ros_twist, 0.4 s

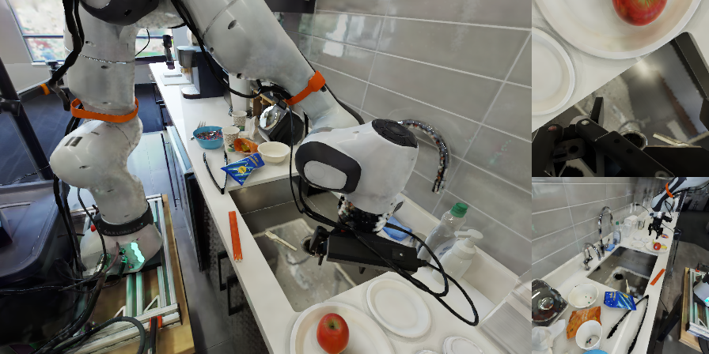R 440 -343 322, 3 7 -100, -83 55 1, 88. Camera 120 -614 810, 34 75 -56, 92 -38 5

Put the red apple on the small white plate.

twist: {linear: {x: -0.100, y: -0.128, z: -0.028}, angular: {x: -0.09, y: 0.05, z: 0.22}}
gripper: {position: 0.088}
